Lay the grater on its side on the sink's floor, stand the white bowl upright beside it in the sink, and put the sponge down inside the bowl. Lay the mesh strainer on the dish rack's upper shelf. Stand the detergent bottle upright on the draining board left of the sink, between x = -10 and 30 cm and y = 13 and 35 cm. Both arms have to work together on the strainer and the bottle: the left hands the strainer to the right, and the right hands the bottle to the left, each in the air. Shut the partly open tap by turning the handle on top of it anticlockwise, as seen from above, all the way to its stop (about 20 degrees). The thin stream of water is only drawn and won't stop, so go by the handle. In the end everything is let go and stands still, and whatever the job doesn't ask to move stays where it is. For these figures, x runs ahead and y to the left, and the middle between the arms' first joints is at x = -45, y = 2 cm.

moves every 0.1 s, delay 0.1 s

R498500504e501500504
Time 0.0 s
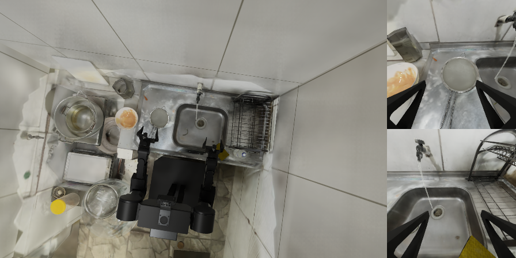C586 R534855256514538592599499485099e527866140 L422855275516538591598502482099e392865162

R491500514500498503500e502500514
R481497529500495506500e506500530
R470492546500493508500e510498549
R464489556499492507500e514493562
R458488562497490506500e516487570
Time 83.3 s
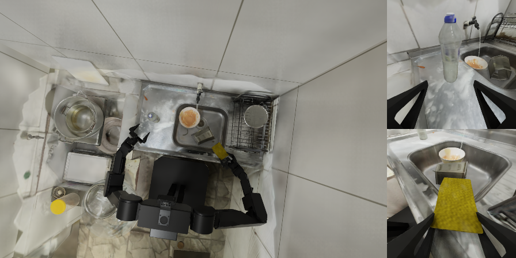C586 R553883227447557563577501564068e596808143 L411860275561526575578500437091e353846167

R470468529499505500490
R457476543498508499490
R442479552500508501490
R436482551499507502490
R442484550498508501490
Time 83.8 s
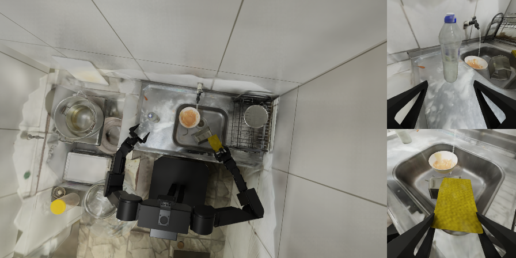C586 R537875246461565566586501550068e591817152 L411860275561526575578500437091e353846167

R444487549498508500490
R443489548497508500490
R444491548496509500490
R447492550496509499490
R450496549495510498490
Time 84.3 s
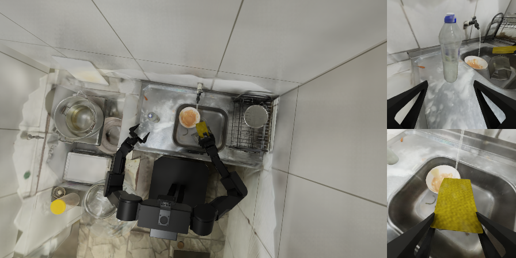C586 R515871267474570566593501536067e574835173 L411860275561526575578500437091e353846167

R455506546496509498490
R458515543496507499490
R473536532495505499490
R483547526497504499490
R494551515496503498490
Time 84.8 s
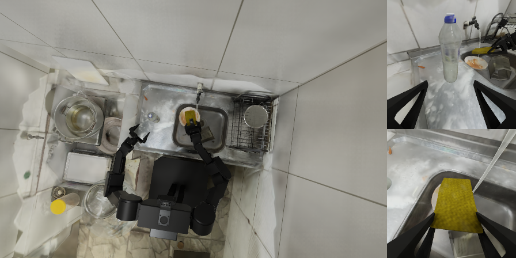C586 R492878289482573566597501524067e550842196 L411860275561526575578500437091e353846167

R499548509496502498490
R501536505
R500530502
R500526499
R500527497
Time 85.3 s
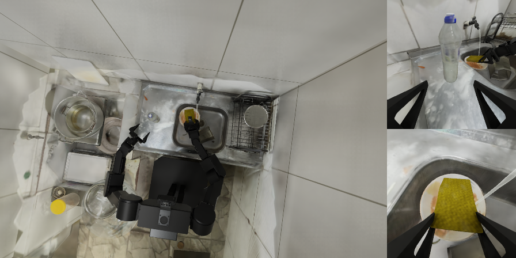C586 R493893293485574565597499523067e543843199 L411860275561526575578500437091e353846167

R499519495
R500512494
R501508495498500500525
R501507495498500500525
R501508495498500500520
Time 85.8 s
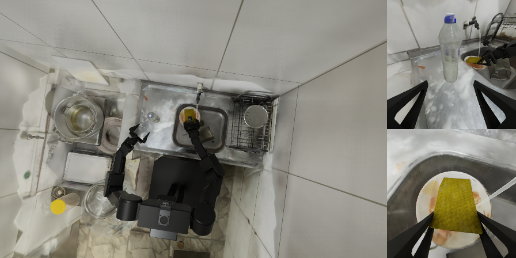C586 R492896294485574565597499523088e541844200 L411860275561526575578500437091e353846167

R501507495
R501504497
R500503497
R500503498
R499503498
R500503498
R500503498
R500502498
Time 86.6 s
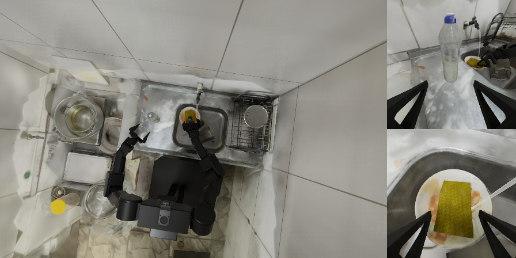C586 R492897293485575565597499523091e541844199 L411860275561526575578500437091e353846167

hold
hold
hold
R502490492
R504479484
R507466475503500501500
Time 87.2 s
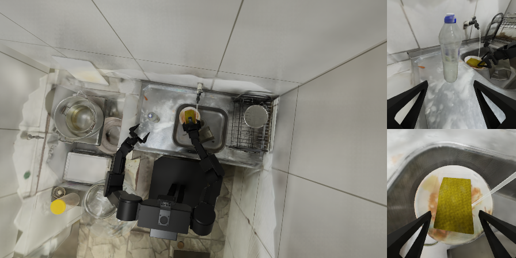C586 R493896289486577562597500522091e544844196 L411860275561526575578500437091e353846167

R511457473505500501500
R519449470508501502500
R527443470512503502500
R534439469513504503500
R535440467513504503500
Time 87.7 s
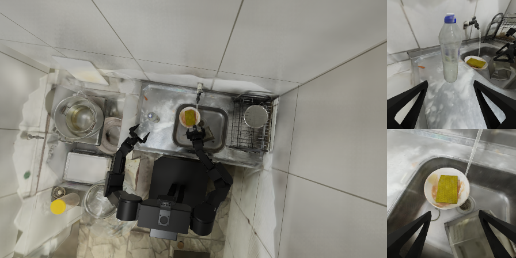C586 R502879275488571569598499518091e557845184 L411860275561526575578500437091e353846167

R533441470513504502500
R531445471512503502500
R523456479510502502500
R518467485507502501500
R508481494504502501500
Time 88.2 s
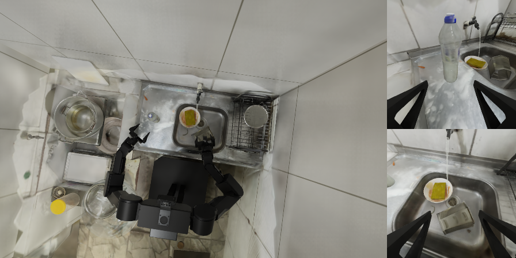C586 R517858262491560580599499512091e572841168 L411860275561526575578500437091e353846167

R503488498503501501500
R502494501
R502495501
R502495501
R503494501
R502495501
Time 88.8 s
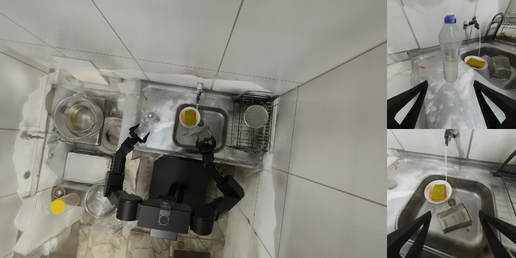C586 R518855260491558581599500511091e573840166 L411860275561526575578500437091e353846167

R501497501
hold
hold
hold
hold
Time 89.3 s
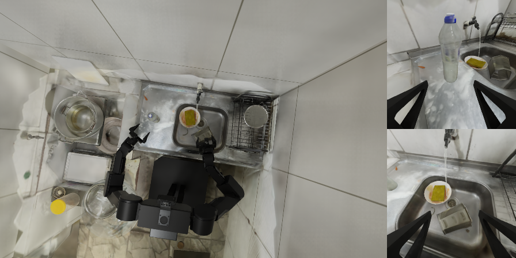C586 R518854261491557581599500511091e573840166 L411860275561526575578500437091e353846167

hold
hold
hold
hold
hold
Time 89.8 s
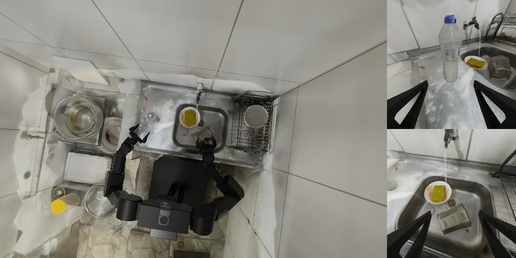C586 R518854261491557582599500511091e573840166 L411860275561526575578500437091e353846167

hold
hold
hold
hold
hold
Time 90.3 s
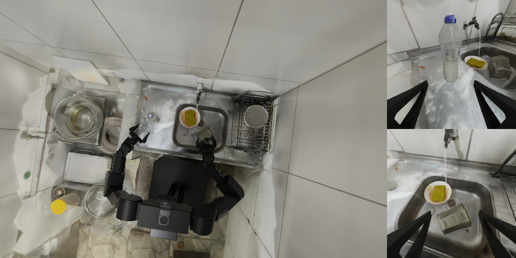C586 R518854261491557582599500511091e573840166 L411860275561526575578500437091e353846167

done
